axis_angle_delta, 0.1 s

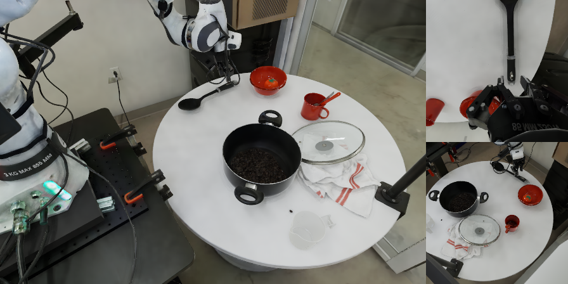R 694 270 82, 23 5 -97, 2 100 6, 45. Camera 141 -474 690, 36 56 -75, 82 -56 -3

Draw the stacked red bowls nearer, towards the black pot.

position: 1.9 -4.2 1.6; rotation: 0.36 -0.08 -0.93 26.3; gripper: 4.3
